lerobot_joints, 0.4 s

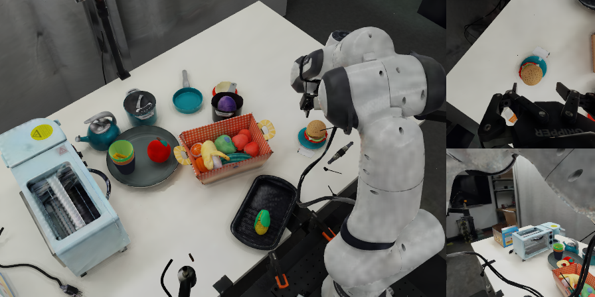R joints -20 22 -20 -123 14 145 -10, 432 -369 123, 0 0 -100, 65 76 0, 88. Camera -29 460 1233, 43 -37 -83, -66 -75 0
{"j1.pos": -20.5, "j2.pos": 22.4, "j3.pos": -19.6, "j4.pos": -123.3, "j5.pos": 14.3, "j6.pos": 145.1, "j7.pos": -9.5, "grip.pos": 100}

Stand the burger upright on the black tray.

{"j1.pos": -22.2, "j2.pos": 31.0, "j3.pos": -17.2, "j4.pos": -119.9, "j5.pos": 19.4, "j6.pos": 149.6, "j7.pos": -12.9, "grip.pos": 100}
